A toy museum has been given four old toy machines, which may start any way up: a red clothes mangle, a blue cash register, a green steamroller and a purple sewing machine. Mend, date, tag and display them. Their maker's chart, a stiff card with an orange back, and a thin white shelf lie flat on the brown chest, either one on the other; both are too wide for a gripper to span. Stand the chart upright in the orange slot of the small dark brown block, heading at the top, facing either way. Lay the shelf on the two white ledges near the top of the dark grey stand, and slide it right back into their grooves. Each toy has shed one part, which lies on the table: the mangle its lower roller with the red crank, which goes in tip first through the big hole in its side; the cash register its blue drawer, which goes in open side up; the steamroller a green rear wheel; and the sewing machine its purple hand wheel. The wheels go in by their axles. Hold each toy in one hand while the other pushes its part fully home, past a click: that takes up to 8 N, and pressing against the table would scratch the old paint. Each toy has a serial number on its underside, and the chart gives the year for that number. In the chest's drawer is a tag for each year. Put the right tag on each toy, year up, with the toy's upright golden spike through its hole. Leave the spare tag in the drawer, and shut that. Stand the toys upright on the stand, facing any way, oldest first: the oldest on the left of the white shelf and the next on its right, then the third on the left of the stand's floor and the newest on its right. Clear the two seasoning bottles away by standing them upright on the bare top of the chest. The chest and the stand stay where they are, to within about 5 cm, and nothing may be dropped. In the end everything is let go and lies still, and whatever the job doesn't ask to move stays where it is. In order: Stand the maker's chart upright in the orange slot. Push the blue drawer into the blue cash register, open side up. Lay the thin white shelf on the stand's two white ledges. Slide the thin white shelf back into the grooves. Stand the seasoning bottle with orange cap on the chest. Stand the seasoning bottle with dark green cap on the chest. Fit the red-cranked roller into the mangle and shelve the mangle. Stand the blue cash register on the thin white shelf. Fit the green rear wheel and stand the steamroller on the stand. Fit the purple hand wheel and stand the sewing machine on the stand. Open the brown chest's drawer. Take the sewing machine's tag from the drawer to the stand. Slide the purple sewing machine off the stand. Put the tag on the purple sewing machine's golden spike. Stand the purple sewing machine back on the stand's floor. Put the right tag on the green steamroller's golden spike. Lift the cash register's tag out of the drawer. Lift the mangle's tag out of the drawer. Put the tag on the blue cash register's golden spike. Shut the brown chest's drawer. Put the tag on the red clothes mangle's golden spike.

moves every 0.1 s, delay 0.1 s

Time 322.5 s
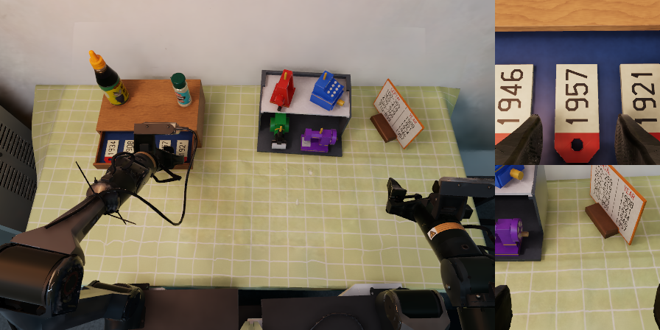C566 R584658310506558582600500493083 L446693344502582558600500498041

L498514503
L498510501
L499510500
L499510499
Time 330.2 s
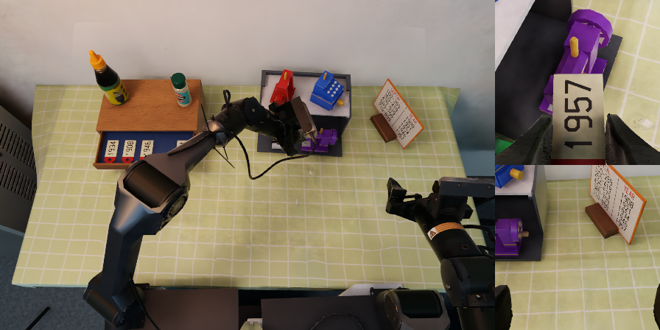C566 R584658310506558581600500493083 L536691355562576518528500404029

hold
L507499503
L515499506
L521500507500501499490
L523505506
L522508506
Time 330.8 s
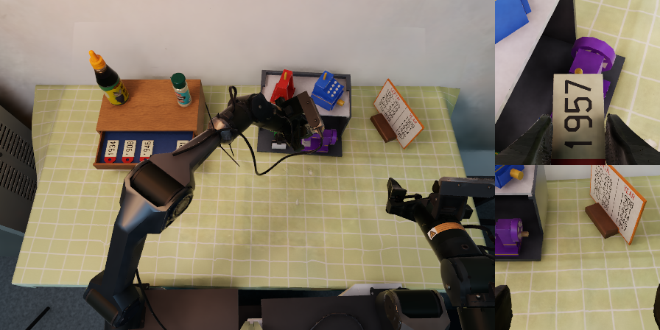C566 R584658310506558581600500493083 L541688357564575520527502404029

L522508506
L522508506498500500490
L520508506
L514509504
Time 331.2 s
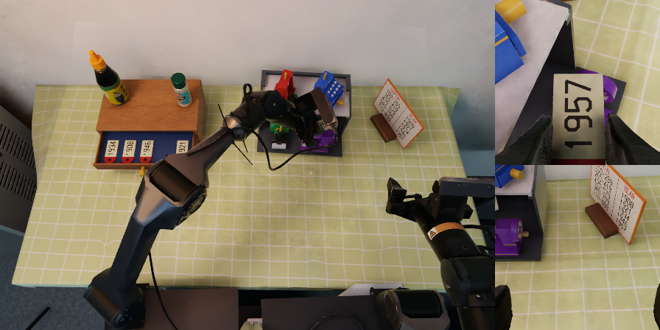C566 R584658310506558581600500493083 L548688359564574519527502404029

L511509504
L510509503
L510509503
L509510502
